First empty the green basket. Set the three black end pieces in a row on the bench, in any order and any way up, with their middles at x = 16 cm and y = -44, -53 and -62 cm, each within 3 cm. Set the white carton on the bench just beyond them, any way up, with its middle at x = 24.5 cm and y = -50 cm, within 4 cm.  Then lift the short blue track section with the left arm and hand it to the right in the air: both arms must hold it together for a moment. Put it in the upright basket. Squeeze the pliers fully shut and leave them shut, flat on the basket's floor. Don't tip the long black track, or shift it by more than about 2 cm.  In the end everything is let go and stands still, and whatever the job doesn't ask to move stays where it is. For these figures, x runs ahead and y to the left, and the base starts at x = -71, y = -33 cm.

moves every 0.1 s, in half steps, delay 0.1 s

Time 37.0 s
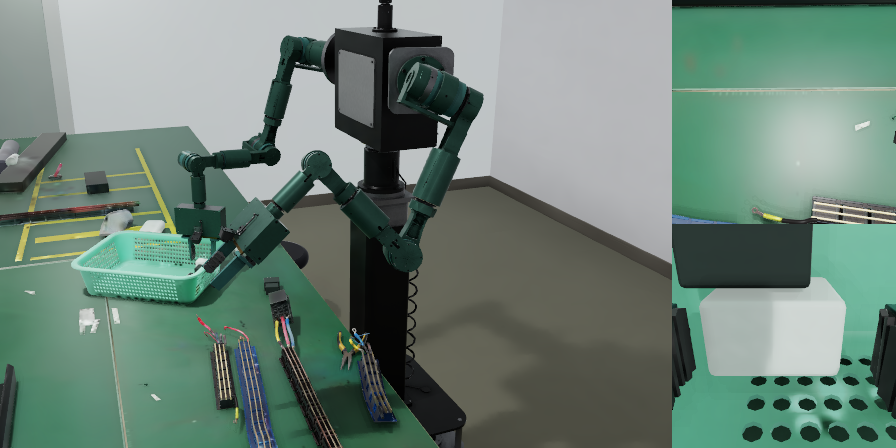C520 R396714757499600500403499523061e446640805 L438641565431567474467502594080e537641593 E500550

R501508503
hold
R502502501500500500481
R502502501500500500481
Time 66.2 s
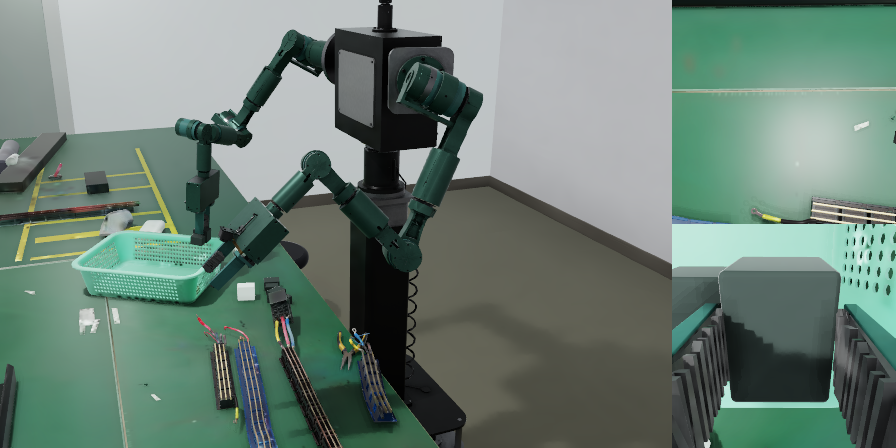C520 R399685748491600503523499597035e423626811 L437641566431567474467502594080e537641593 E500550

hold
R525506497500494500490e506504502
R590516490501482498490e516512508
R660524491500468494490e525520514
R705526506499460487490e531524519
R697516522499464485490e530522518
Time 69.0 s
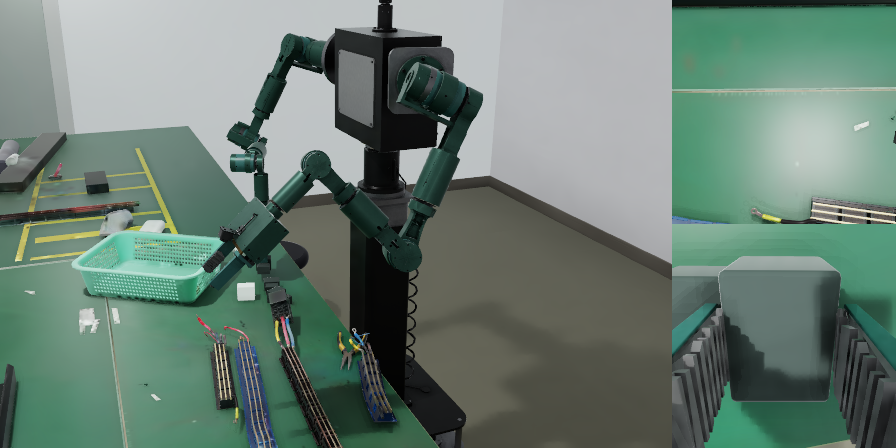C520 R445711751499600501493499600035e435635819 L437641566430567474467502594080e537641593 E500550

R502524501
R500518500
R500516500
R500510500
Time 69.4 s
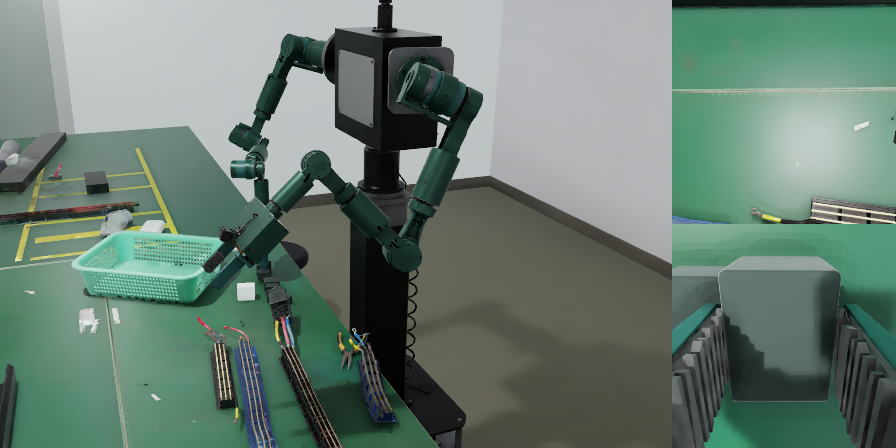C520 R445716751499600501493499600035e436636819 L437641566430567474467502594080e537641593 E500550

hold
R500500500500500500514
R500500500500500500512
R501500498500500500506
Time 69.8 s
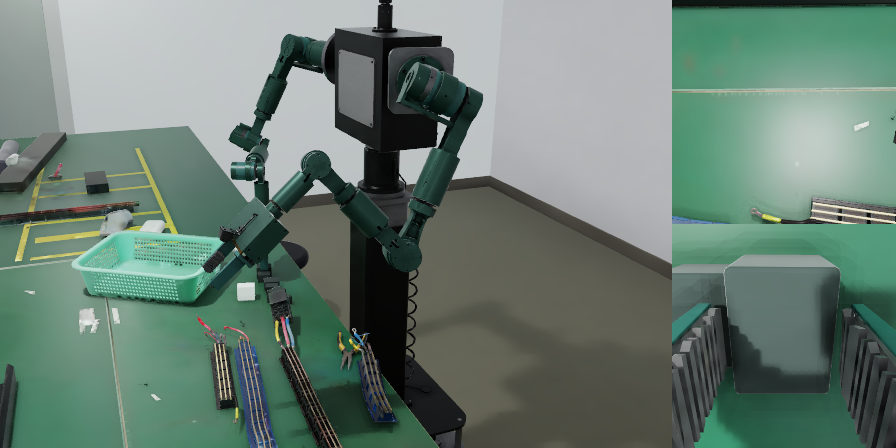C520 R445716751499600501493499600043e437636819 L437641566430567474467502594080e537641593 E500550

hold
hold
hold
R500488500
R500476500
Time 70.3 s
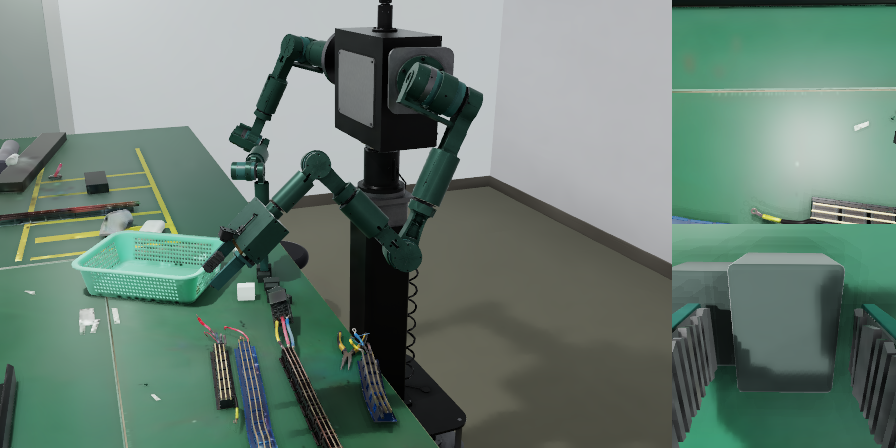C520 R445716751500600501493499600046e437636819 L437641566430567474467502594080e537641593 E500550

R500472500
R500472500
R500472500
R500472500
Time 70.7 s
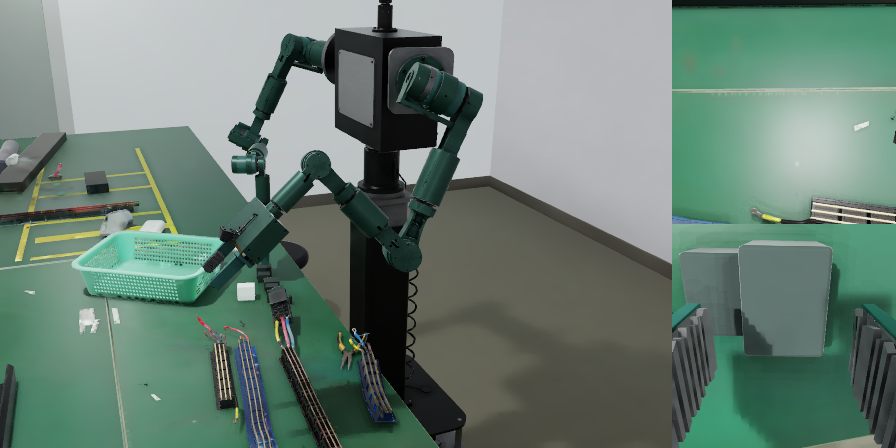C520 R446710751500600501492499600046e435635819 L437641566430567474467502594080e537641593 E500550

R498474499
R498474499
R500472500
R500472500
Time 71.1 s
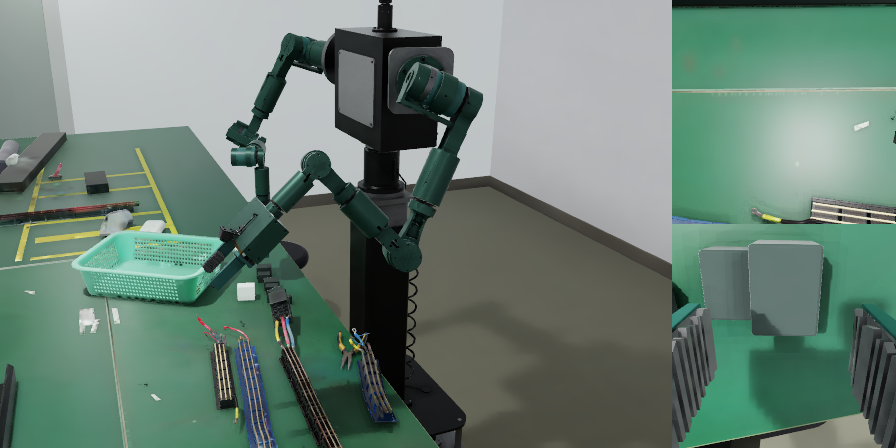C520 R446704751500600501492499600046e434634818 L437641566430567474467502594080e537641593 E500550

R500486500
hold
hold
hold
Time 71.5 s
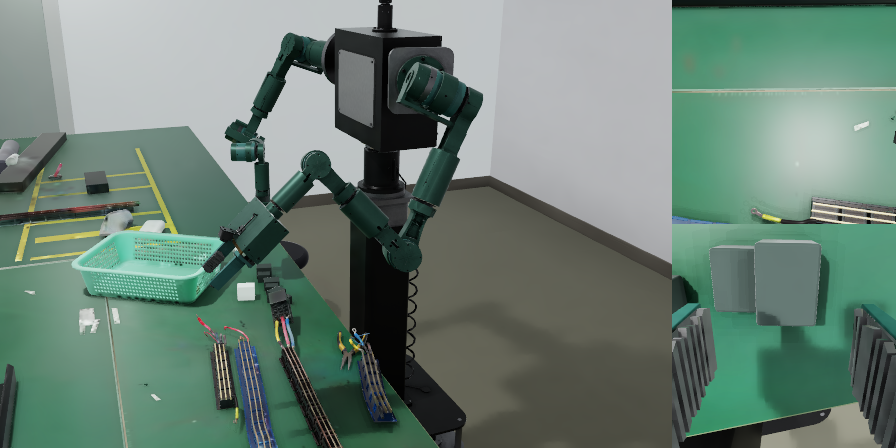C520 R446701750500600500492499600046e433634818 L437641566430567474467502594080e537641593 E500550

L500504500e501500498
L504512501498506495500e506500496
L509524504495512492500e512500492
L516536504492516488500e521500489
L522548504491522484500e527500485
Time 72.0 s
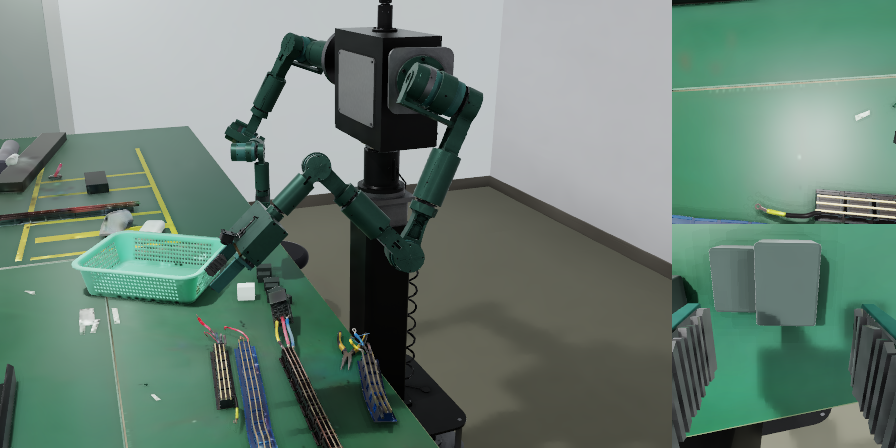C520 R446701750500600500492499600046e433634818 L439645567432570477475507597080e539641592 E500550

L526558504490526481500e531498480
L535564505489530479500e538498478
L543572506490534477500e542496475
L551576507490538477500e547494473
